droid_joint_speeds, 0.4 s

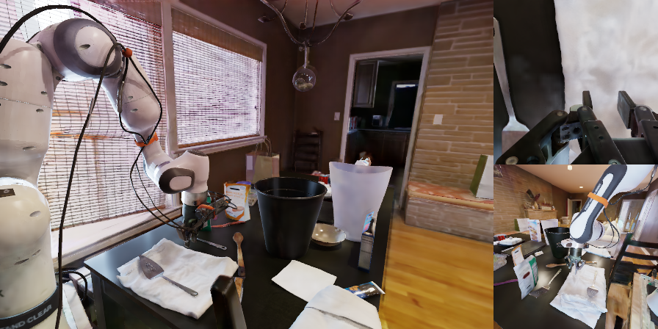R joints 6 12 5 -144 19 155 -111, 451 104 83, -2 15 -99, -96 -28 -3, 33. Camera 19 -610 556, 69 69 -21, 71 -71 1

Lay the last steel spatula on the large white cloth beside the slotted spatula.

[-0.05, 0.28, 0.07, 0.39, 0.14, -0.14, -0.08, 0.63]
